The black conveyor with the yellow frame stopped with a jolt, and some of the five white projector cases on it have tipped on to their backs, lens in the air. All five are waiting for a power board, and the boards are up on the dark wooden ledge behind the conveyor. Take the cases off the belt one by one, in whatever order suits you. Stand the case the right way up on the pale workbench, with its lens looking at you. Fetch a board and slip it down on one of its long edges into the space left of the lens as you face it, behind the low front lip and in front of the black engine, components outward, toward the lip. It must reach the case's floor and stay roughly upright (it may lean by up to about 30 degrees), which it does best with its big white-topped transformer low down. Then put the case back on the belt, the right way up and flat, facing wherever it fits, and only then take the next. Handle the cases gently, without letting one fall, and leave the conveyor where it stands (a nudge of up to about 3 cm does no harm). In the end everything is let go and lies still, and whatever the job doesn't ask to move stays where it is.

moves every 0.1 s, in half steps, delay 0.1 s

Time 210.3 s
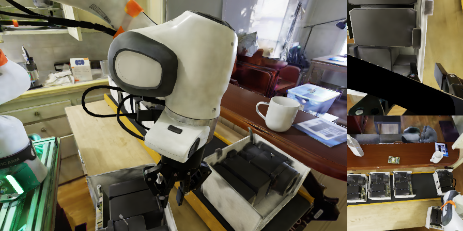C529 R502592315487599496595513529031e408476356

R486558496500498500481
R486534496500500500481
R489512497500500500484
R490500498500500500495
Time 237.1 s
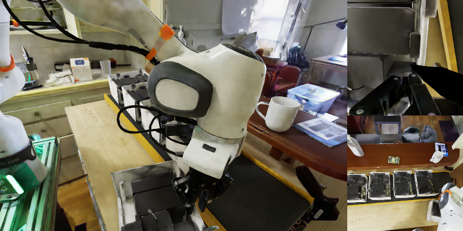C529 R516599319488599496595512530029e421483361

R465372602496460487500
R459384631498444486530
R455394648499434487530
R465418658501418489527
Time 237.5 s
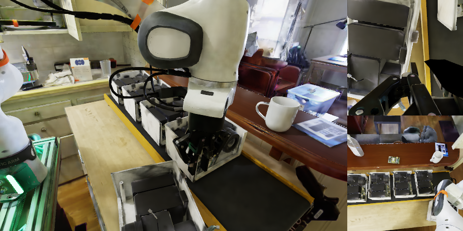C529 R517581335497600495588505547036e408475363

R475438660500408492518
R487456662497398494508
R500466661496392493500
R510470663496390493500
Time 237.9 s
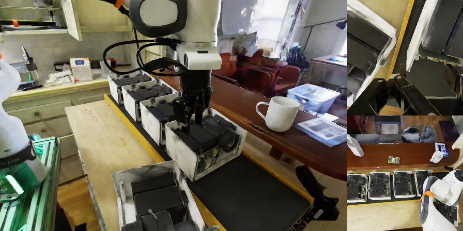C529 R515571361503600498558499581059e397471366

R516472664495390491500
R520468665495390491500
R524464667495390491500
R531464669495390491500
